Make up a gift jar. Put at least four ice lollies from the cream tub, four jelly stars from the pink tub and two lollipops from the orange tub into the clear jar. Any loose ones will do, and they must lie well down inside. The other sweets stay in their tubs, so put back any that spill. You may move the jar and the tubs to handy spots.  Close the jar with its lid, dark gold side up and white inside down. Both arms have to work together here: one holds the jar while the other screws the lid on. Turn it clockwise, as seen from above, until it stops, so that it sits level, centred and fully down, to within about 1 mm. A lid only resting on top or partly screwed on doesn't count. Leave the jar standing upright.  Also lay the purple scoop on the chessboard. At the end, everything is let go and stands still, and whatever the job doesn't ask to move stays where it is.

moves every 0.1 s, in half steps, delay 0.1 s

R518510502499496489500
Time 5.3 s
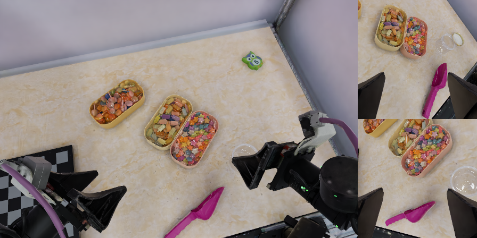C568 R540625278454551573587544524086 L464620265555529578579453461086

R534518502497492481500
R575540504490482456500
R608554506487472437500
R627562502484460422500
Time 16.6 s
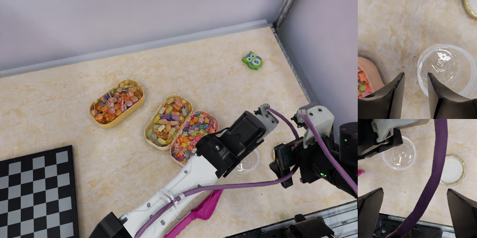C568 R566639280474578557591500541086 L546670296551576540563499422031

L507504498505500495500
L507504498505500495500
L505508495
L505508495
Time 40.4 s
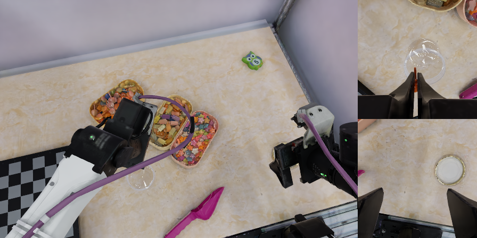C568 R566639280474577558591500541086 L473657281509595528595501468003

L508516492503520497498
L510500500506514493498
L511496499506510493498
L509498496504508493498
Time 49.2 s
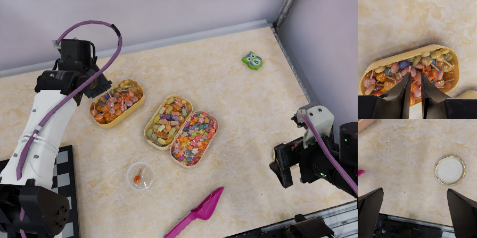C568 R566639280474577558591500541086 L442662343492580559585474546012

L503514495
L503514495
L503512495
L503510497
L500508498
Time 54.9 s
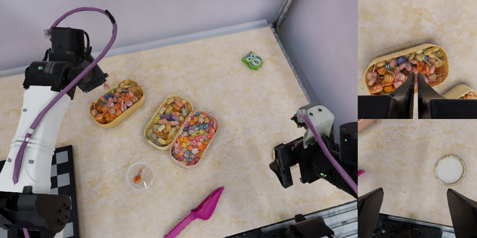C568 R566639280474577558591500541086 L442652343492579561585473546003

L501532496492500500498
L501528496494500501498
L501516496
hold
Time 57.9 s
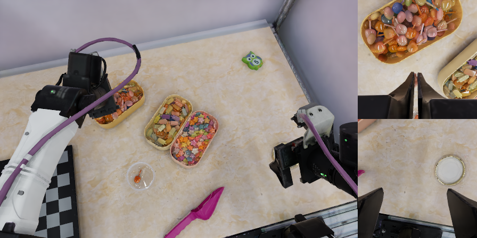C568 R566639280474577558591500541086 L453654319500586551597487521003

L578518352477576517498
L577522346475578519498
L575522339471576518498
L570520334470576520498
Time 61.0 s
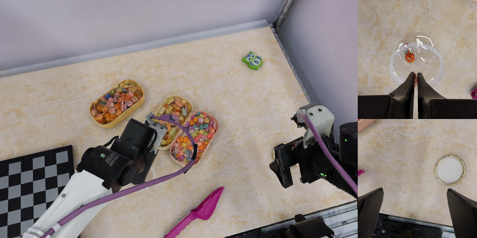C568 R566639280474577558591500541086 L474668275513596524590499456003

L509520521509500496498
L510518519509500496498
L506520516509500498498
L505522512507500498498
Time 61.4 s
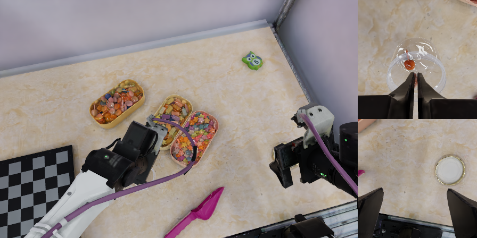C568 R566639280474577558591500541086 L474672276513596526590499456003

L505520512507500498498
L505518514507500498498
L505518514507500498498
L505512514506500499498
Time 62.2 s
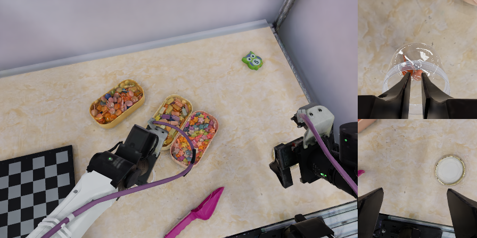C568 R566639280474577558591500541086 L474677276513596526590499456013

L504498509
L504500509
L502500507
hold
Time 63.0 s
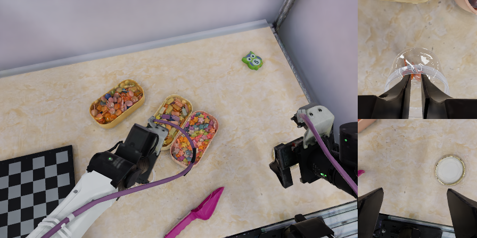C568 R566639280474577558591500541086 L475676278514595529590500456013

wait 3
L499484498
L499468498
L499430498
L500390500
L504380507
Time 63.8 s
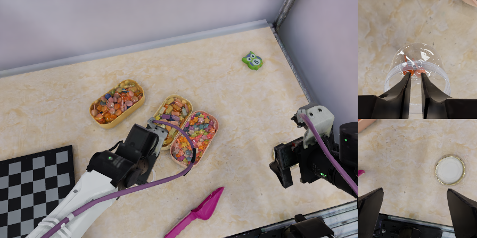C568 R566639280474577558591500541086 L474674277513596526590500456013

L502392500
L521426456500510498533
L547446419500520498533
L579458388503530497524
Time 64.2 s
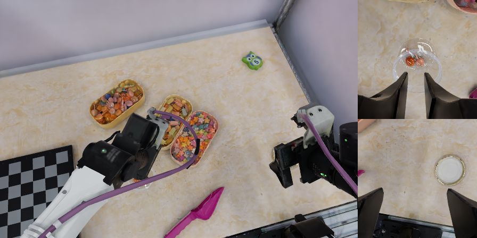C568 R566639280474577558591500541086 L476664277513595527589501454033

L595468367503534497500
L594480362501534496500
L590486370500530498500
L588488376500528498500
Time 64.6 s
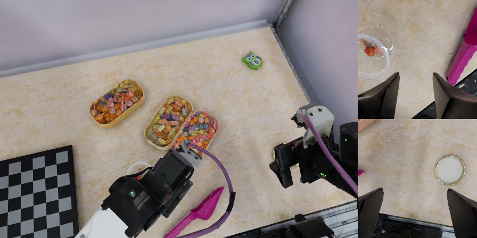C568 R566639280474577558591500541086 L492662257519595523577500436045

L590488378501528496500
L557484417501516494500
L525486457501504496500
L502486492503494497500
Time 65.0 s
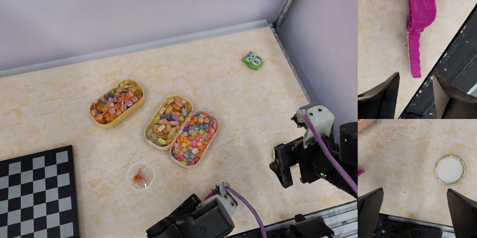C568 R566639280474577558591500541086 L506663239523595519564500423045

L495484505503492497500
L495484505503494497500
L495484503503494497500
L495484503501496496500
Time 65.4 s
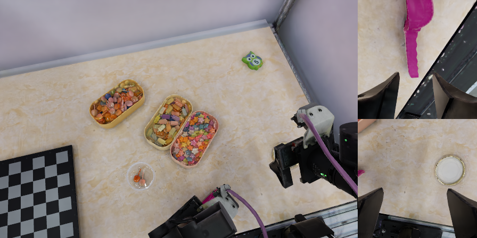C568 R566639280474577558591500541086 L506663239522595520565500424045

L495486503
L496488501
L498494500
hold
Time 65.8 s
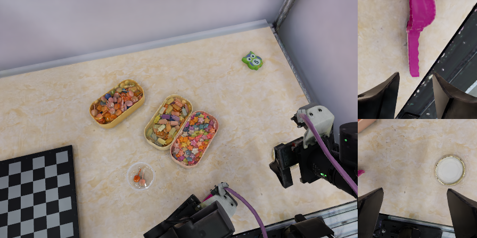C568 R566639280474577558591500541086 L505661239524595521566500425045

hold
hold
L502510500
L503520505
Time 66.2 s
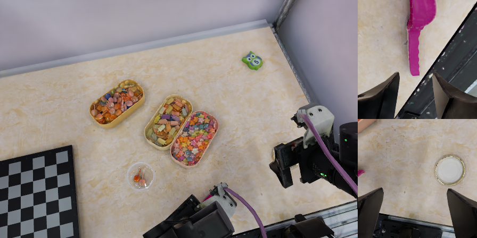C568 R566639280474577558591500541086 L505661239523595521566500425045

L504542509
L502566515500500500500
L506574516
L512572517
L518564517
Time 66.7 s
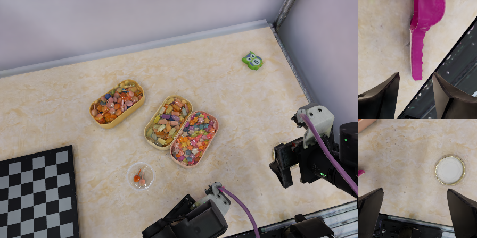C568 R566639280474577558591500541086 L503667240522595521568500426045

L519560513
L518556511
L516552510
L514546510
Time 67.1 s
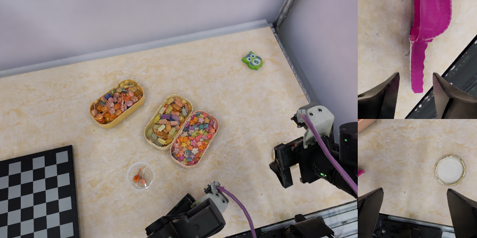C568 R566639280474577558591500541086 L504674241522595521568500427045

L513536507
L511532507
L509534504
L507538504
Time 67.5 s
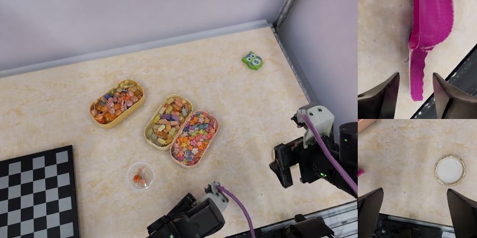C568 R566639280474577558591500541086 L505677241523595522568500427045

L505542503
L505538503
L505530503
L505524503
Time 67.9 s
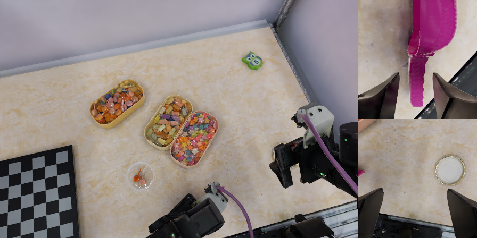C568 R566639280474577558591500541086 L505680242523595522568500427045

L504522501
L504522501
L502522500
L502518500
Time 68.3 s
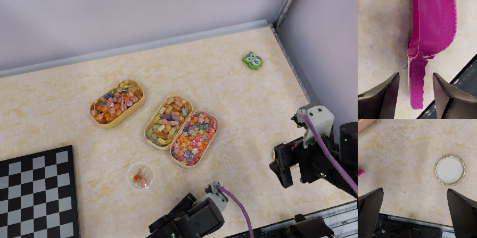C568 R566639280474577558591500541086 L505681242524595522568500426045

L502512500500502500460
L502504499500500498460
L502500499500500498468
L500498498500500500479
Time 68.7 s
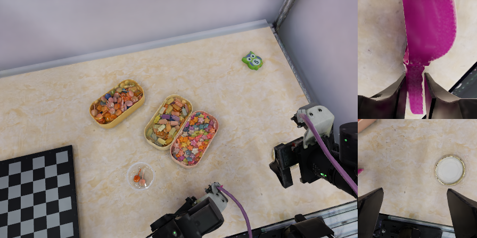C568 R566639280474577558591500541086 L505683242523595522567501426022

L500498498500500500479
L500498498500500500479
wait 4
L500482498
L500464498
L500424498
L500384500
L505350503
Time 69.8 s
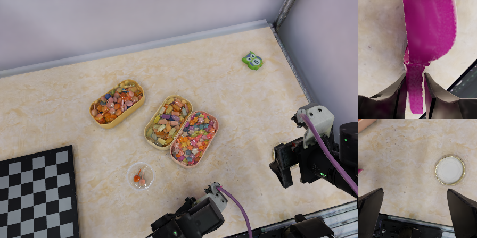C568 R566639280474577558591500541086 L505681242521596520567501426022

L505336503503500495490
L493362496
L480394489498498501490
L446436485497488505490
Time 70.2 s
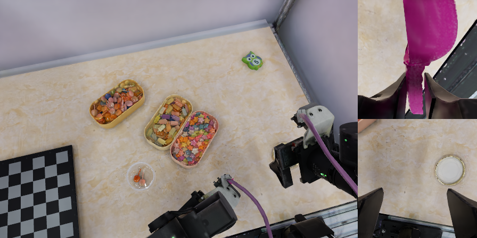C568 R566639280474577558591500541086 L508660244525594523567500426022

L419456484497478505490
L400462490498468501490
L417472496500472500490
L418480498500470500490
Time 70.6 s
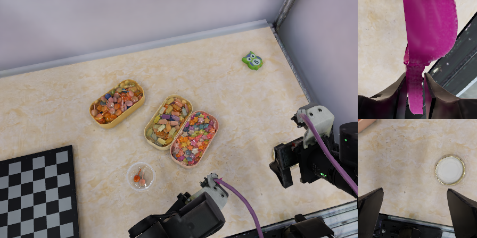C568 R566639280474577558591500541086 L499655242522595523572500431022

L418490498501468502490
L402498496499464504490
L418492500501468502490
L417488502504468501490
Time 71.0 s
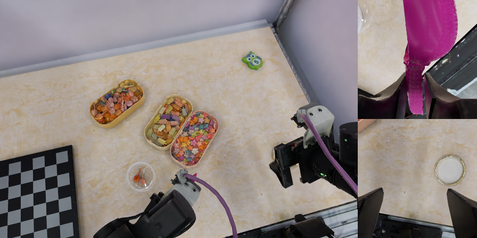C568 R566639280474577558591500541086 L487654241519595524581498441022

L415490502503468503490
L399496500503462505490
L418494500503468505490
L416492498503470505490
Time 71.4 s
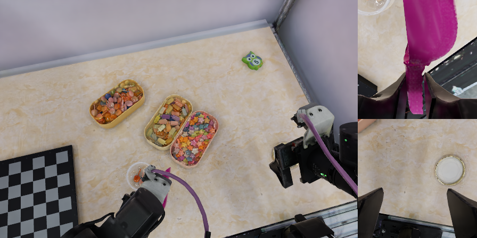C568 R566639280474577558591500541086 L475654242516595528589498454022

L414494497501470504490
L398500495499464506490
L417498494499472504490
L418498490499474504490
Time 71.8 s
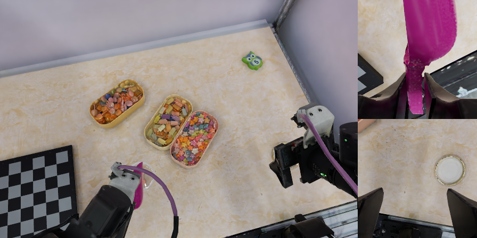C568 R566639280474577558591500541086 L463653242511594531595498470022

L418498490499476504490
L401500490499470506490
L424498490499478506490
L427498488497480503490
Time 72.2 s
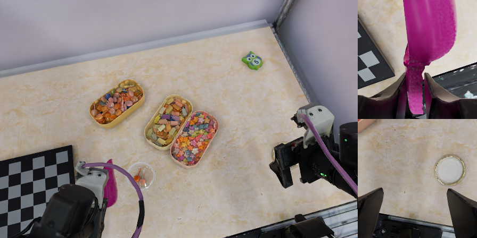C568 R566639280474577558591500541086 L450653243505594533599499487022

L425500488495480503490
L408502488496474501490
L427502486496480501490
L433500486498484501490
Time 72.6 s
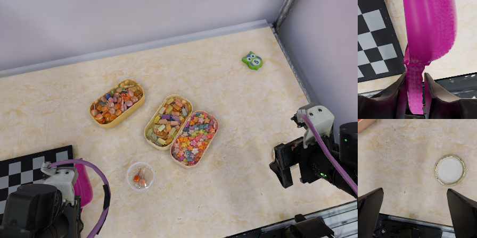C568 R566639280474577558591500541086 L437653243499594533600500503022

L433500488496484499490
L418502488496478499490
L433500490498482500490
L436500492498486500490
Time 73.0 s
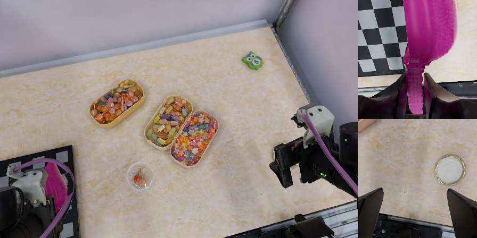C568 R566639280474577558591500541086 L425653242494594533598500518022

L435500496498484500490
L418500498499478498490
L433496504500482500490
L432492510504484501490
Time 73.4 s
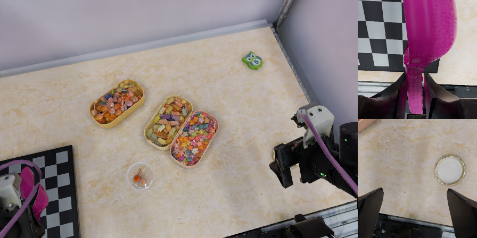C568 R566639280474577558591500541086 L414655239491596528595500531022

L426486517508482502490
L407482518510476502490
L421482520509480504490
L437506522509488506490
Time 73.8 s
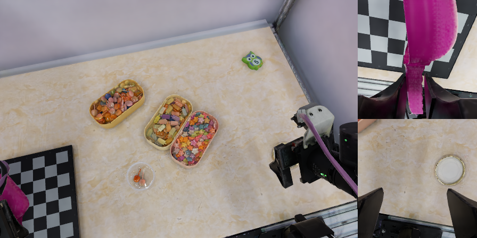C568 R566639280474577558591500541086 L403657238488596525590499544022

L448530520509490504490
L458530519509492504490
L471552509506494501490
L485556511
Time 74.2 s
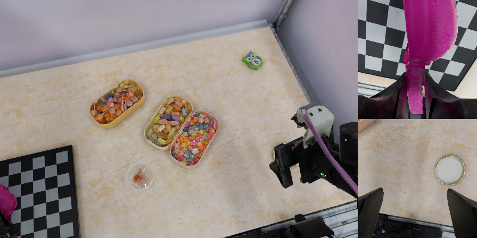C568 R566639280474577558591500541086 L396661239485595526587500550022

L491554512505502503490
L489548512505502503490
L488538516507500504490
L488532516505500503490
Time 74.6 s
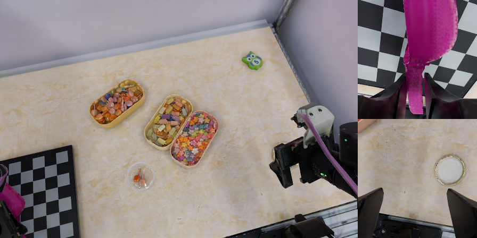C568 R566639280474577558591500541086 L396670238486596526587500550022

L488526514
L491518512
L492516508
L494516507
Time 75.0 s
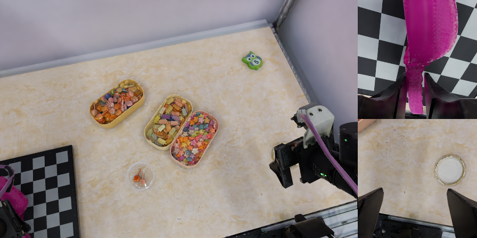C568 R566639280474577558591500541086 L395674239485595527587500550022

L494518507
L497520505
L497516505
L497510505
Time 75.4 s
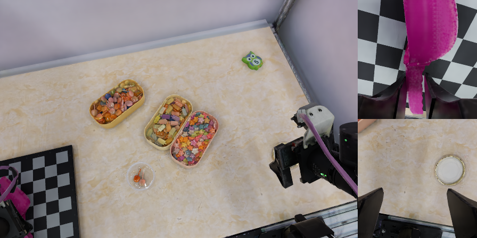C568 R566639280474577558591500541086 L395677239485595527587500550022

L495504505
L495502505
L497502503
hold
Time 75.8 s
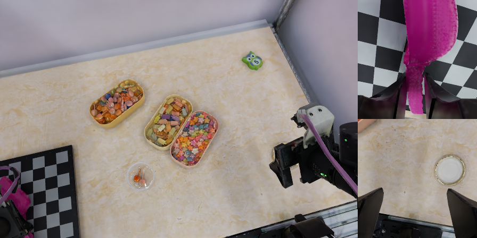C568 R566639280474577558591500541086 L395677240484595527587500550022

L500502502500500498524
L500500502502500499524
L500500502502500500523
hold
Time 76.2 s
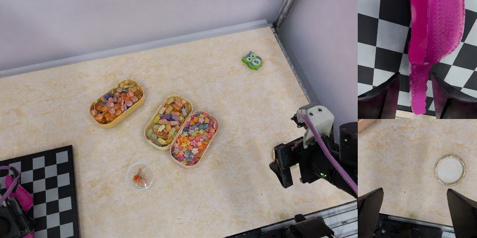C568 R566639280474577558591500541086 L394678240484595528587500550043

hold
hold
hold
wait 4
R482508508497492497460 L500482498
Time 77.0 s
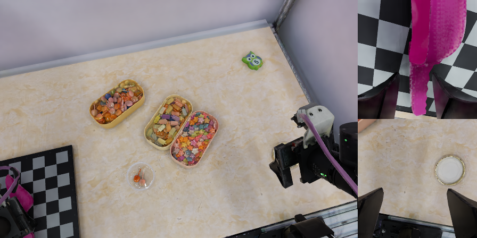C568 R566639280474577558591500541086 L394678240484595528587500550044

R465516516492484492460 L500464498
R424532533485468484460 L503424497
R395542550481458479477 L501388496
R372542567481450475483 L499362498
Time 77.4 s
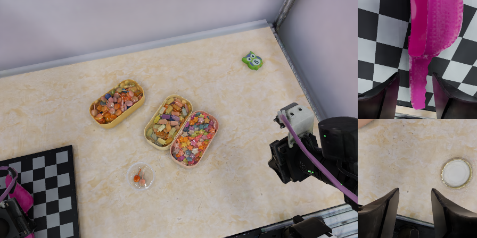C568 R559643281471583547585500552038 L395674240485595528587499550044

R368538577483448475493 L507360489
R367536579487444476500 L515396481495502495500
R366530574487442478500 L520428476494502492500
R368536568485438478500 L551440484511526499540
